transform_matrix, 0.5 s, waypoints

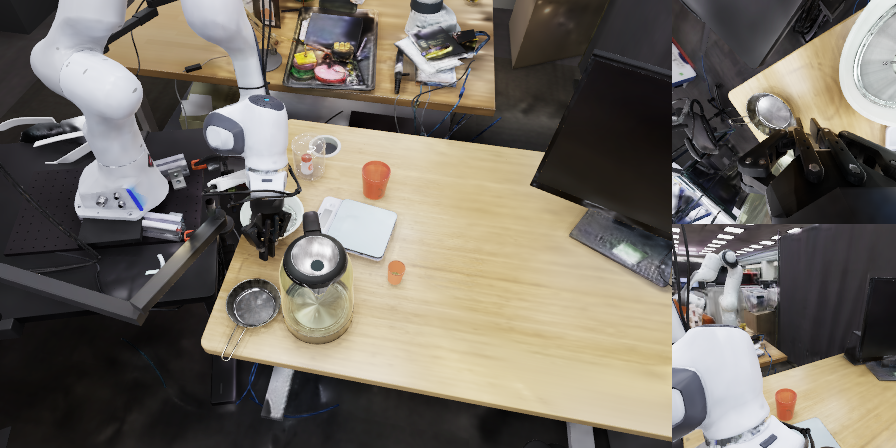R 312 -244 75, -12 -41 -90, 70 61 -37, 19. Camera 382 -863 974, 8 60 -79, 99 -13 1
matrix: -0.708 0.697 -0.117 0.312 0.672 0.613 -0.415 -0.244 -0.217 -0.372 -0.902 0.075; gripper: 0.019

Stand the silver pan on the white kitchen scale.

matrix: -0.827 0.551 -0.113 0.307 0.530 0.697 -0.483 -0.274 -0.188 -0.459 -0.868 0.058; gripper: 0.020
